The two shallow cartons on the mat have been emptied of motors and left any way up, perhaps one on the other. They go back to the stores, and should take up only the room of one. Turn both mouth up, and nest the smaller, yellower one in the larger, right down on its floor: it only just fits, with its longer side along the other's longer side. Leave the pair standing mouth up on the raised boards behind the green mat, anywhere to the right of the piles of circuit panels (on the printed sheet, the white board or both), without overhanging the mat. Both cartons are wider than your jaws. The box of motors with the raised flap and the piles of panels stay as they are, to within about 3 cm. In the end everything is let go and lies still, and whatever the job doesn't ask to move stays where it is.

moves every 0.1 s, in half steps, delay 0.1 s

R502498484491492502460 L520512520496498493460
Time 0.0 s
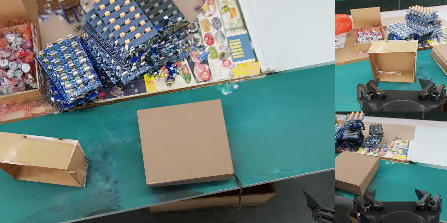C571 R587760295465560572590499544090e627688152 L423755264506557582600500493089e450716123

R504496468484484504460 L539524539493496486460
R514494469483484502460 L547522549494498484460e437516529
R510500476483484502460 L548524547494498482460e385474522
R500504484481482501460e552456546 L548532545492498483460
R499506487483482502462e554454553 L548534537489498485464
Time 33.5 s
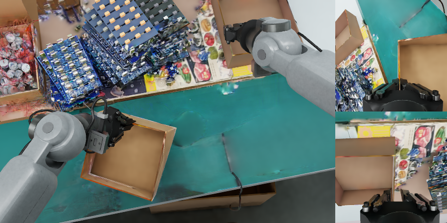C571 R541774403482576563403495478029e612679292 L482778336545583533477547415004e406718235

R474510456501482496514 L542530528476502506497
R479510460501482496500 L532536529478500507497
R474508456503480495500 L532548527473500508497
R478508457503482497500 L536542522478500507497
R471510451503480497500 L514552516486498505497
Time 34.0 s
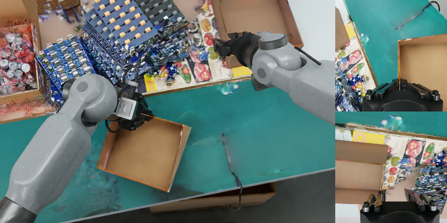C571 R535775394475575561407498463043e615678290 L493786342542589515474528408004e420718251

R470512447503476495500 L500568508491498504497
R476510457501482496500 L498554499493500502497
R478510457501482496500 L497532495
R470508449503476495500 L496518499
R463514435503472495500 L499516498500500500523e497494503
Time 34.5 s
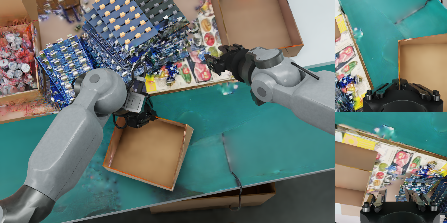C571 R528777384467574558415503448043e618677288 L494796344540591511474523406004e427718256

R463514435503472495500 L501512496499500502523e495492503
R465514435503474495500 L487486495499500502519
R463512437503474495500e499484502 L479464494500500500505
R466510442503476495500e497482503 L468446490
R470508449503478495500 L467438485
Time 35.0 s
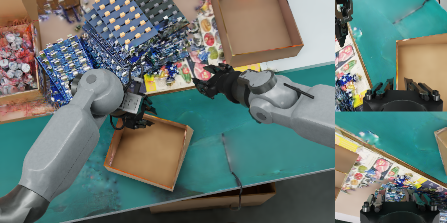C571 R519779369457574552429509430043e619675287 L492794342540591510473522406025e424716255

R471508453503480497500 L469438484
R474510456503480497500 L464452470
R474510456501482496500 L458464456e441476466
R474508456501482496500 L452474446e436474459
R479506468501486496500 L470484463
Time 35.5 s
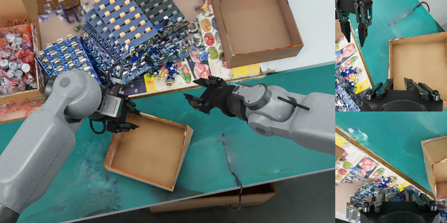C571 R513780358451574546443513419043e619674288 L481781334541591511474523406025e411711248

R481508468501488496500 L472482464
R477508463503484497500 L465478452
R473510454503480497500 L450476444
R482508466501488498500 L473484460e462474470
R481506468501488498500 L473484462e462470470
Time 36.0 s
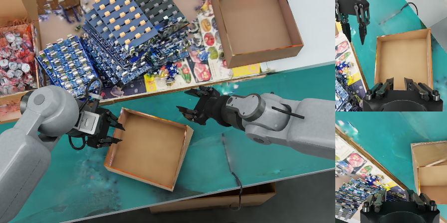C571 R509781352448574543452516414043e618673289 L473776325541591511474523406025e401707239

R477506463501484496500 L461480453
R474508458501482496500 L451476450
R479506468501486496500 L471482461
R485506471501488498500 L477486467
R484506473502490499500 L479488468
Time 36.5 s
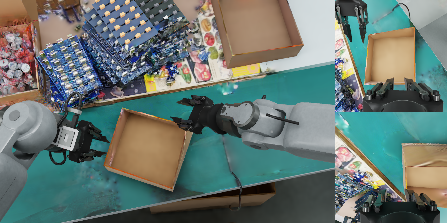C571 R504782345445574538463519409043e617672290 L464771316540591511474523406025e393701230

R486506474501490498500 L476490471e478474474
R488506476501492498500 L482492473e480472480
R492506482501494498500 L483492479
R492506483501494498500 L488494484
R491504485 L491496487
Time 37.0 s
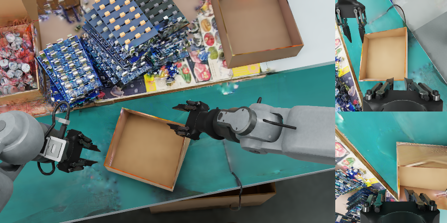C571 R502783341443574535469520407043e616672290 L459769310541591511474523406025e388697224

R493504488501496498500 L493496488
R495504488 L492496490
R495504488501496498500 L492496490
R495504486 L492496490e491480494
R495504488498496499500 L494498490e493480496
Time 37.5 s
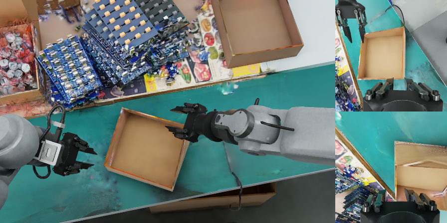C571 R501783339443574535471521407043e615672290 L458768308541591511474523406025e387696222

R496504491e493492504 L495500495
R499504496 L499502496
R501504498
hold
hold
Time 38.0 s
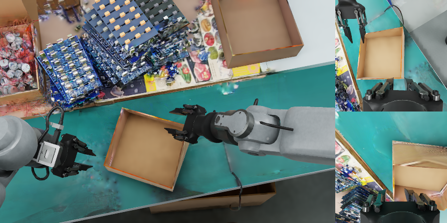C571 R500784338443575533472520406043e613671291 L457767307540591511473523406025e386693222

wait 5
R490516508
R478534515502498499500
R472542513
R473536509
R477528509
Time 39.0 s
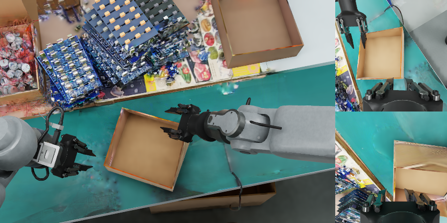C571 R496790341443575534473522406043e609674294 L457767307540591511473523406025e386693222

R486518505
R487514503
R489514503
R487512503
R489512503
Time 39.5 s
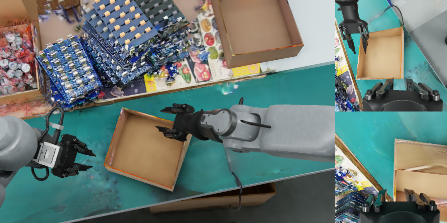C571 R494794343443575534473522406043e605677296 L457767307540591511473523406025e386693222

R489510503
R489510501
R489510501
R492508500
R494504498498500501460
